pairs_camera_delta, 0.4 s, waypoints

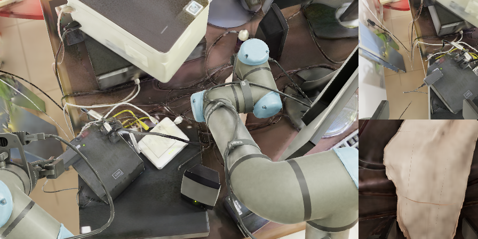R 185 -38 1561, 0 42 91, 100 5 -2, 80. L -310 93 1066, -5 -14 99, 99 -11 4, 88. Camera 1461, 0 -34 -94

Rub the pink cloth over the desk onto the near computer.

R: position x=+0 y=-1 z=-4 rotation rx=-0.1 ry=+0.1 rz=+0.0 grip=-1
